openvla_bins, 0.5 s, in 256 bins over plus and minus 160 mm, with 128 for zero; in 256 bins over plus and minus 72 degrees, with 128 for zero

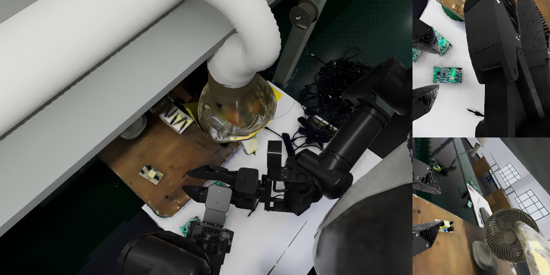R -41 104 704, -97 -8 23, 24 -57 79, 43. L 15 232 752, 9 7 99, 97 23 -10, 49. Camera 855, 0 -40 -92

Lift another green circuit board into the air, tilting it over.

186 137 101 96 95 126 135 136 122 144 128 128 128 137
